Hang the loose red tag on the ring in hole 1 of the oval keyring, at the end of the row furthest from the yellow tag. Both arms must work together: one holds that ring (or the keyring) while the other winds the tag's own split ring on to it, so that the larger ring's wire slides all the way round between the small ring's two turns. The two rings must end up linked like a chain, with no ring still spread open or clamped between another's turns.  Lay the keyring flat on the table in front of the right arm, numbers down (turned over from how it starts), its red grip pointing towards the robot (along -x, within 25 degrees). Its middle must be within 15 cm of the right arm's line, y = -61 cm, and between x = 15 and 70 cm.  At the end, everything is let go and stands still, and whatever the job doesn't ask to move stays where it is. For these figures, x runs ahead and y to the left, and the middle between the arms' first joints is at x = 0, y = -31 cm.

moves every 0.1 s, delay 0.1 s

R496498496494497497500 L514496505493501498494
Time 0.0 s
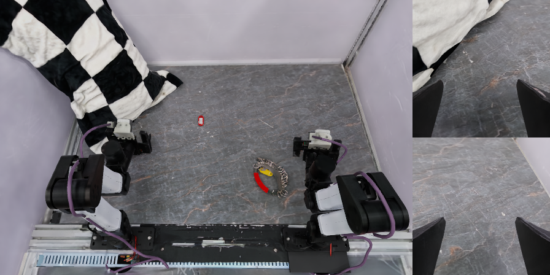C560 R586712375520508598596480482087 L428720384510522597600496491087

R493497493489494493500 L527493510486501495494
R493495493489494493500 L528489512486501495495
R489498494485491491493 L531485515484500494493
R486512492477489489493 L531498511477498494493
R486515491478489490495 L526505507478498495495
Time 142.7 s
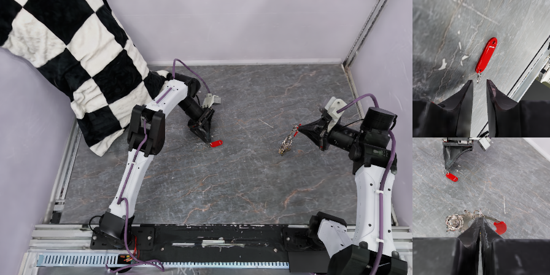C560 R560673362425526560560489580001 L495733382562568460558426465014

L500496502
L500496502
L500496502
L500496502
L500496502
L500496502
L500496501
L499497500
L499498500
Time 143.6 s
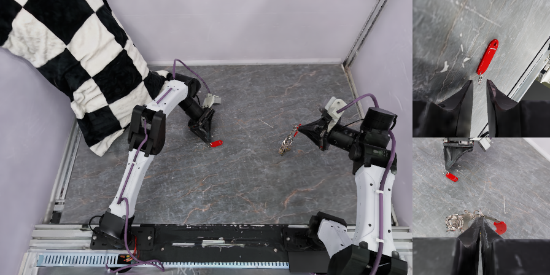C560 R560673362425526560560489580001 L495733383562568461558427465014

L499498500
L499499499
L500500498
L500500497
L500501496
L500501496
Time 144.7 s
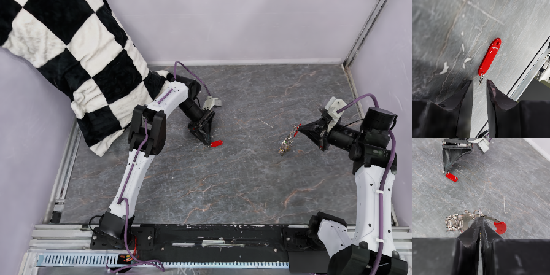C560 R560673362425526560560489580001 L495735381561567459559426467014

L501496501
L501497502
hold
hold
L499502499
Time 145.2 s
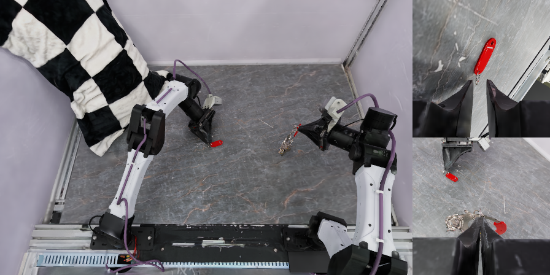C560 R560673362425526560560489580001 L495733382562568461558427464014

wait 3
L500502499
L500503499
L500503499
L500502499
L500502499500500500486
L501502500500500500486
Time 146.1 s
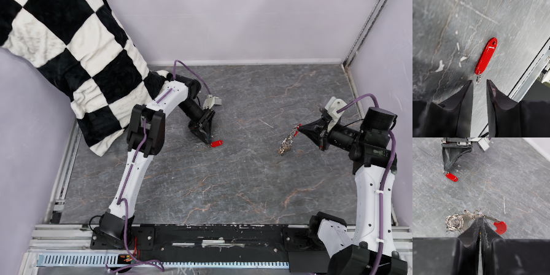C560 R560673362425526560560489579001 L495734381562568461558427465011

L501501500500500500493
hold
hold
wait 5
L500500501501500500514
L500500501501500500508
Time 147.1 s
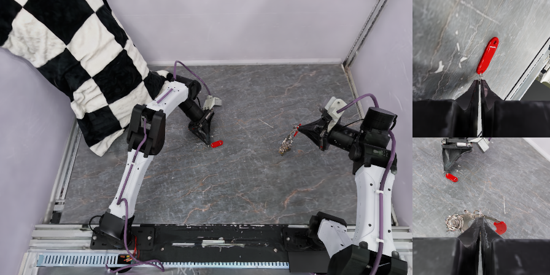C560 R560673362425526560560489579001 L495734381562568461558427465002

L500500501501500500506
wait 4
L500499499
L501499498
L502500498
L502500497
L502500498
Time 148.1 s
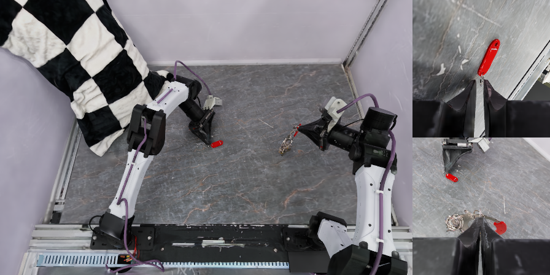C560 R560673362425526560560489579001 L496734381562568461558427464007

hold
hold
hold
hold
hold
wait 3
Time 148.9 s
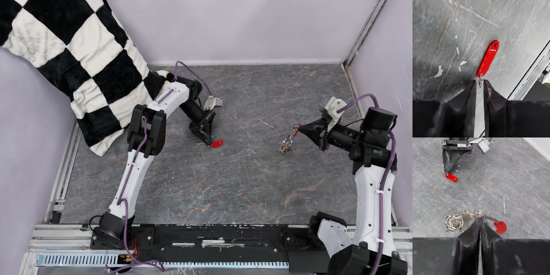C560 R560673362425526560560489579001 L496734381562568461558427464007

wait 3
L499500499
hold
L499500499
L499499500
hold
hold
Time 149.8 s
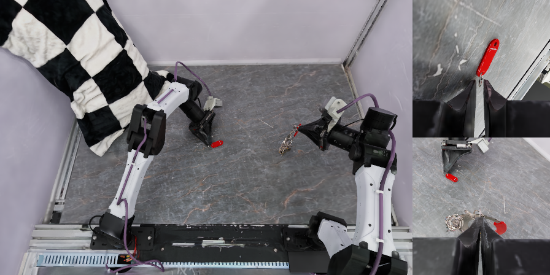C560 R560673362425526560560489579001 L496735380562568461559427465007

hold
hold
hold
L499500500500500499493
L499500500500500499493
hold
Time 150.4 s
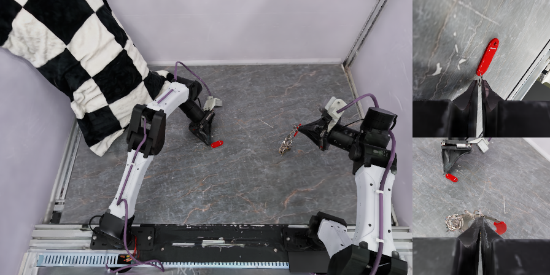C560 R560673362425526560560489579001 L496734380562568461559427465003

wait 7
L501497500
L500494500
L500491500500499500499
L500488500501498499499
L500485499502496498499
L500484499503494497499
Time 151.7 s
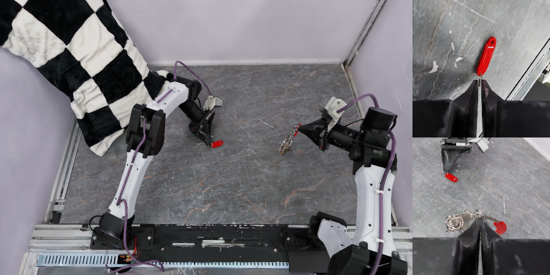C560 R560673362425526560560489579001 L496733380562568462558427464003

L501484502505492497499
L501485506506491496499
L501487508506490496499
L501488509505489496499
L501493509503491497499
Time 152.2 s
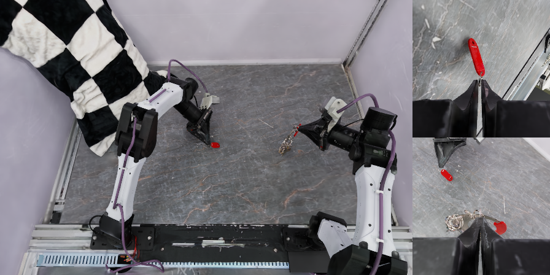C560 R560673362425526560560489579001 L495726377567568469557427463003

L502497509502493498499
L502501509501495499499
L501504506499497500499
L500503504498497500499
L500502504498497500499
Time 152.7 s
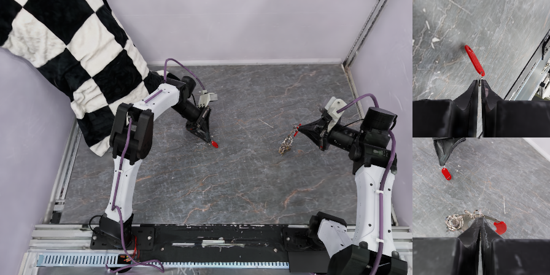C560 R560673362425526560560489579001 L496725379570567475557427463003

L500502504
L500502503
L500503502
L500503501
L500503501
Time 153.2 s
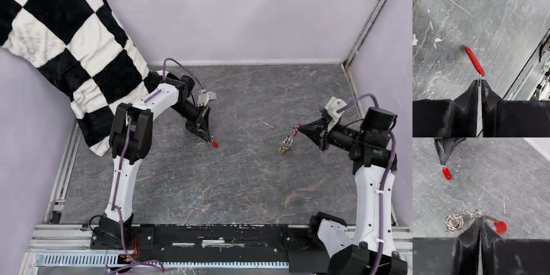C560 R560673362425526560560489579001 L495724380570567476558427465003

L500503501
L500503501
L500503501
L500503501
L500503500
L500502500
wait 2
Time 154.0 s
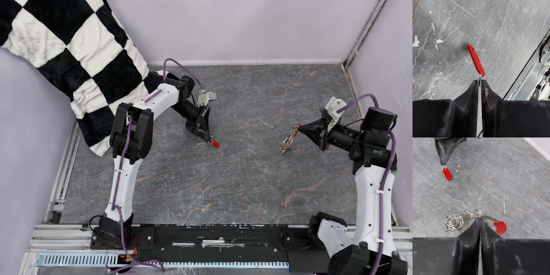C560 R560673362425526560560489579001 L496725380570567476558426465002

hold
hold
L498493497499494501499
L496487494497487502499
L494480492496480502499
L494470493497476501499
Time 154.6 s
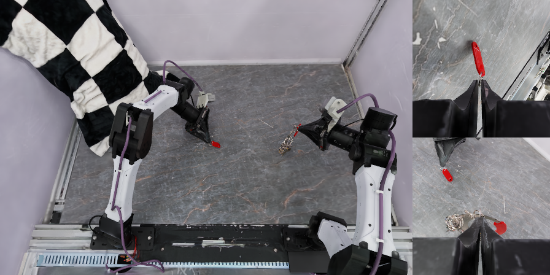C560 R560673362425526560560489579001 L495726378571567477561426472002

L496463499500475500499
L496464502500474499499
L495470502498474499499
L494475500496473499499
L494476500496473498499
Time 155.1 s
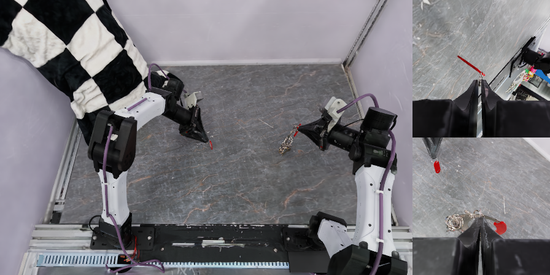C560 R560673362425526560560489579001 L493715374576565492564424495002

L494476500497473497499
L494474501497473496499
L494474503497474495499
L494474503497474494499
L494475503496474493499
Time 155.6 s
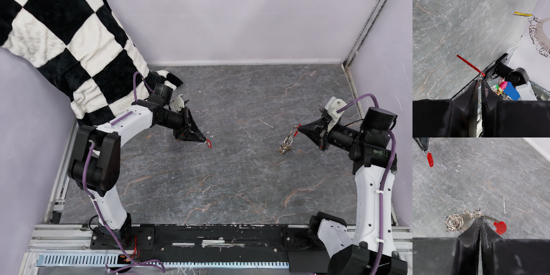C560 R560673362425526560560489579001 L491707371579561508558421520002

L494476502496474491499
L494475502496475490499
R488500501500497499500 L494475503496475489499
R477500502500494499500 L494474503496475488499
R468500504500492498500 L493474503495476487499
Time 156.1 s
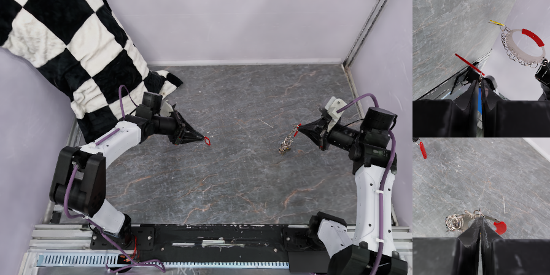C560 R559673362424526560559488580001 L489700368581553524541419541002

R464501505500492499500 L493474503495476486499
R467502507499494499500 L492474504495477485499
R468503508499495499500 L492474504495478484499
R479504507499497499500 L494480506498483488499
R481503507499498499500 L495482507500484491499
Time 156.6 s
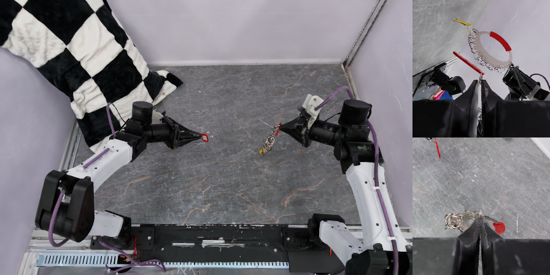C560 R545673362417527548547488588001 L487692365582543537517419556002

R483501506500498499500 L496485507501485493499
R479500505501497499500 L496488504502485494499
R484499504 L497490503503488496499
R488497505502499500500 L499492503505489499499
R490497506 L500493504506490501499
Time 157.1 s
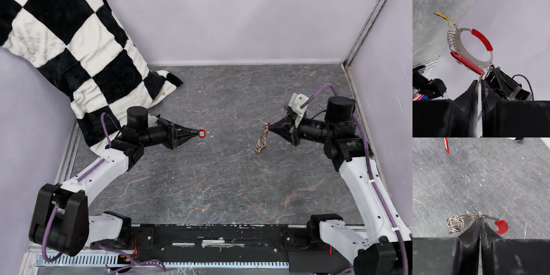C560 R538674363415529544542489590001 L486687366580538546504420560002

R488498505501499500500 L500495503507490502499
R488498504 L499496503507490503499
R489497504502499500500 L499498503507490503499
R489495504502499500500 L499498503507491503499
R489495504503498500500 L498499502506491503499
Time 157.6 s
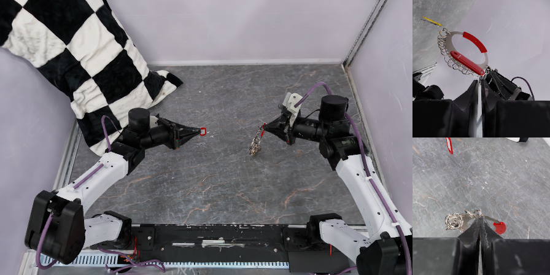C560 R535675363414529542541490591001 L487685366577538552502418557002

R492495504 L497500503506492503499
R495494504 L497500503505493502499
R497493504503500500500 L497502502503494501499
R497492504503501500500 L497503502503495501499
R497493503503500500500 L497503501503496501499
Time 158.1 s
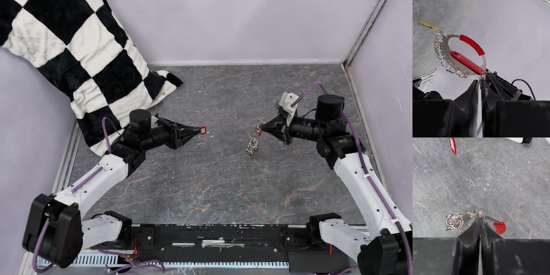C560 R533676364413530540539490591001 L487685366574538556502416555002

R497493503 L498500501503496500499
R497494502 L499496502503497500499
R498496502 L500495503503498499499
R499498501 L500496502
L500499502
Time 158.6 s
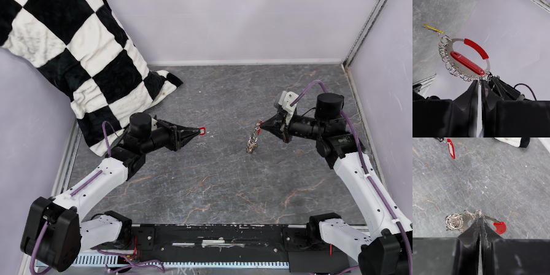C560 R532674364413529541539488591001 L486685366571537559500415553002

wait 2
L500502499
L500502499
L500502499
R489500501500498500500 L502499498503496503499
R478500502500495500500 L504496497506491505499
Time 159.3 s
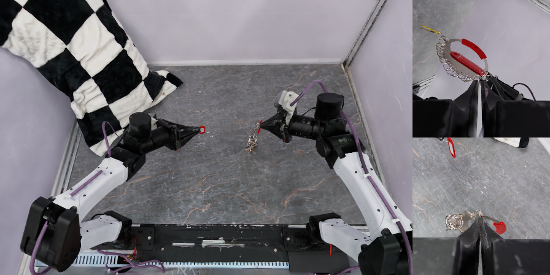C560 R532674364413529541539487591001 L486685366571536560500415552002

R468500503500493500500 L505492496510486506499
R467500505501493501500 L503488498512482506499
R468498506501494501500 L499488503513479506499
R468497507502494502500 L497489507513476505499
R467495507502494502500 L496488509513475503499
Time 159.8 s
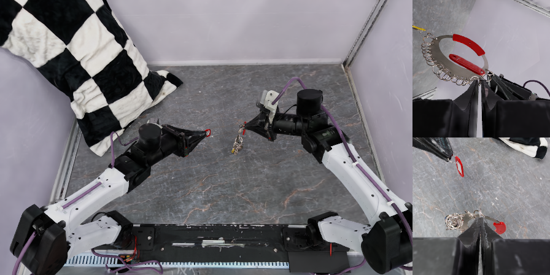C560 R520675364409529531529489595001 L491682362562533571501409542002

R467495507502494502500 L495487509514474502499
R478496506502497502500 L494484510514473500499
R490496505 L493481509514472498499
R499496503 L493481509514472497499
R501496503 L493484509513472496499
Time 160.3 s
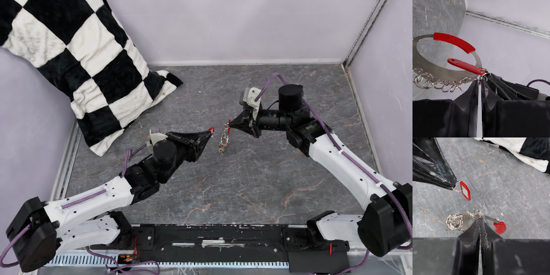C560 R510675366407528524522489597001 L495679360544523587496404527002

R502497502 L492485509511472495499
R502498501 L492484508511472493499
R502498501 L494484510509476494499
R502499501 L497483512507480494499
L500483516505486495499
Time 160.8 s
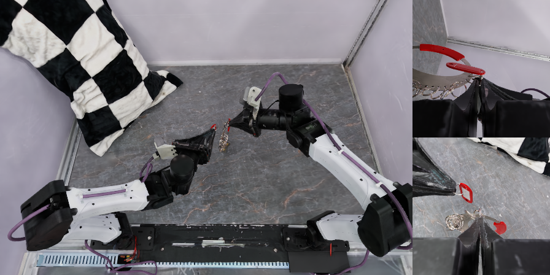C560 R509674366407527525523488597001 L496677361521511597488402513002

L505480517504490495499
L506481512503494496499
L507485510502496498499
L508488507501497499499
L507490506
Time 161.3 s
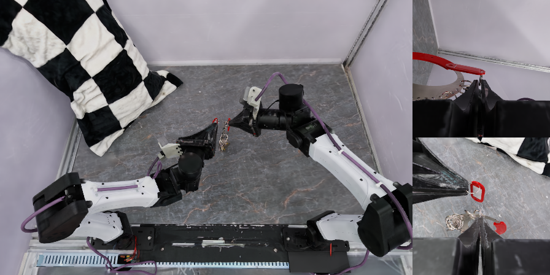C560 R509674366407527525523488597001 L498675365514507599484402509002

L508491505
L508492504
L509491503
L510492502
L511492501
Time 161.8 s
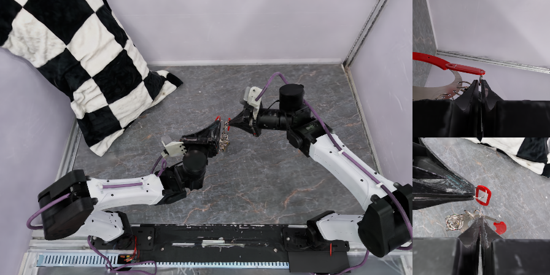C560 R509674366407527525523488597001 L501674366513507599484402509002

R500502499 L510492502
R500502499 L508493502
R500502499 L505493502
R500502499 L503493502
L503493501
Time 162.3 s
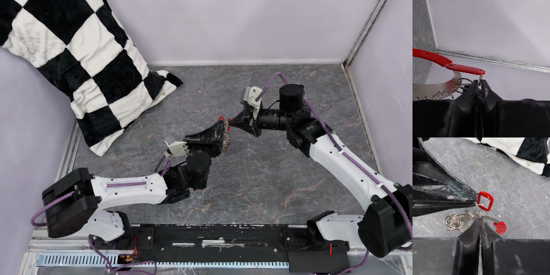C560 R510674366407527525523488597001 L503674366513507599484402509002

L503493501
L503493501
L503495502
L501499501
L500503501
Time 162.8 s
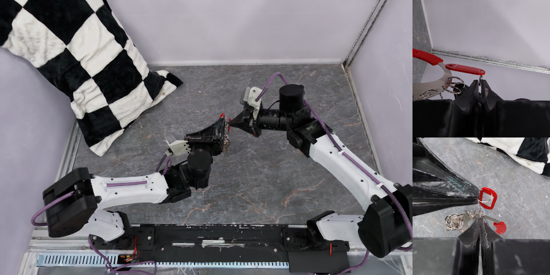C560 R510674366407527526523488597001 L503671366512505599482402507002

L500504500
L500503500
hold
hold
hold
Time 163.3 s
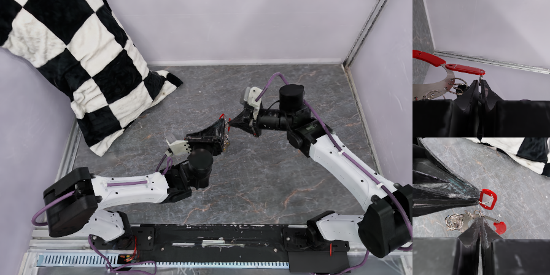C560 R510674366407527526523488597001 L503672366511506599483402508002

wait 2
L501501499
L502503498
L502505498
L501506498
L500506499
L500506499
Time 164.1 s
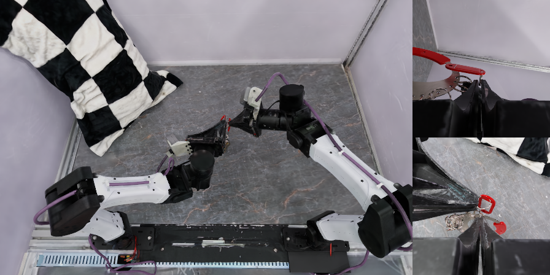C560 R510674366407527526523488597001 L504673366512507599485402509002

L499505499
L498504499
L497502499
L496502499
L496503499
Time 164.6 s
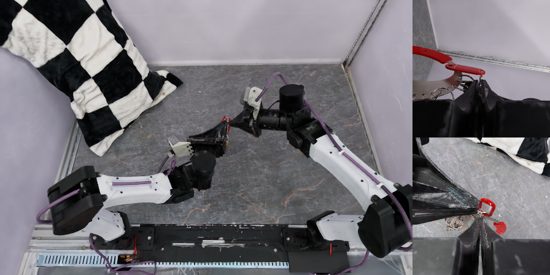C560 R510674366407527526523488597001 L505674366512507599484402508002

L497504499
L497503499
L498501500
hold
hold
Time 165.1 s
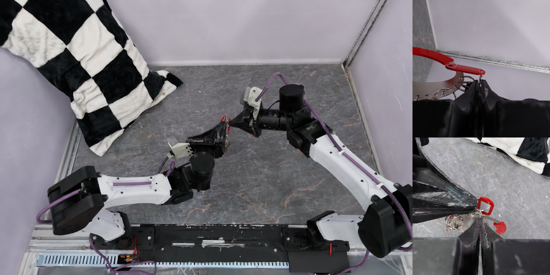C560 R510674366407527526523488597001 L504675366511506599484402508002

hold
L500501500
L500502500
L500503501
L501504501
L501505501
L502506501
L502507501
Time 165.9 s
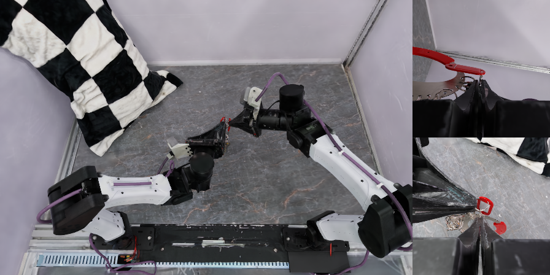C560 R510674366407527526523488597001 L504675365511506599483402508002

L502507501
L502507501
L502507501
L501507501
L501507501
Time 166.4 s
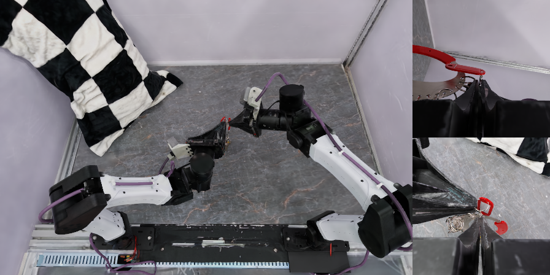C560 R510674366407527526523488597001 L504675366511505599481402507002

L501507501
L501506501
L501506501
L501505501
L500504500
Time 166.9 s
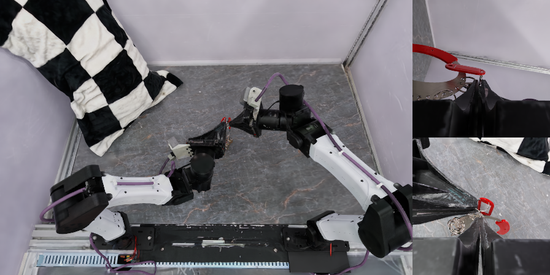C560 R510674366407528526523488597001 L504676366511505599482402507002

R499498501 L500503500
R499498500 L500503500
R499498501 L500503500
R499498500 L501503500
R499498501 L501503500
R499498500 L501502500
R499498501 L500502500
R499498500 L500502500
R499498501 L500502500
R499498500 L500502500
R500498501503499500500 L500502499
R500498501506498499500 L500502500
R500498501509498498500 L500503500
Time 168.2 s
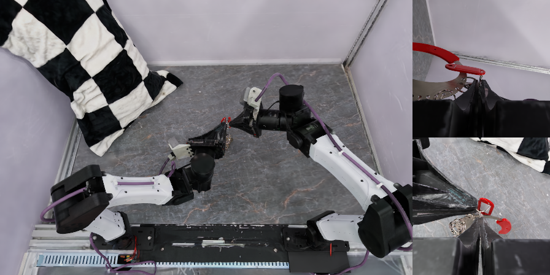C560 R510675366407528526523488596001 L504676366511505599482402507002

R499498501511497497500 L501503500
R499498500511497498500 L501502499500501501499
R500498499510497498500 L502502498501502500499
R499497498508498499500 L501501497501503500499
R499496497506498500500 L501499496502504500499
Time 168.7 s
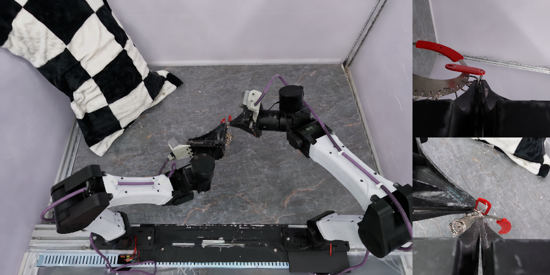C560 R510675366408528526521481596001 L504678366511506599484402508002

R499494497505498500500 L502497496502505500499
R499492497505497501500 L502496495502506499499
R499491497506497501500 L502495495502506499499
R499491497506497501500 L502494494502507499499
R499491498505498501500 L503495495502506500499
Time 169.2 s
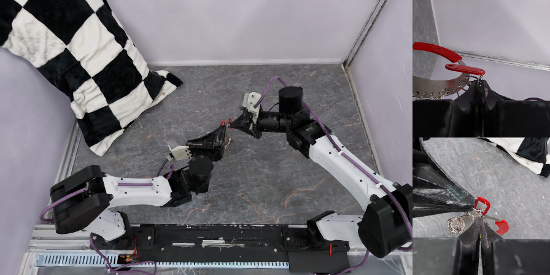C560 R510676366407529524519481596001 L504679365514506599484402508002

R500492499505499501500 L503495495502505500499
R500494500503500501500 L503497496502505501499
R500495500 L502499496501504501499
R499497501 L502500497501504502499
R499497501 L502500497501503502499
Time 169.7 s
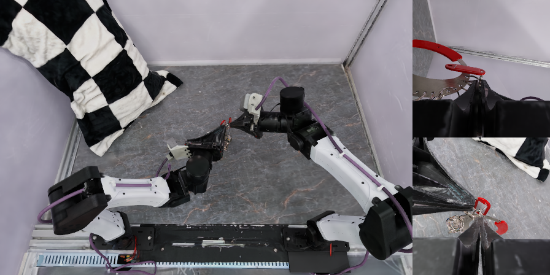C560 R510675365407527524518478596001 L504677364516504599483402507002

R499498501 L502501497501503502499
R500498502 L502501498
R500498502 L501501499
R500498502 L502501499
R500498502 L502501499
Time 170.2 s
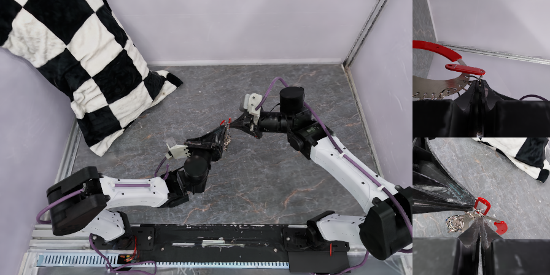C560 R510675365407527524518478596001 L504677364518504598484401506002

R500498502 L502501499
R500498502 L501501499
R500498502 L501501499
R500498502 L501501499
R500498502
R500498502
R500498501
R500498500501499500500 L503501498500503501499
R500499499 L504500497500505501499
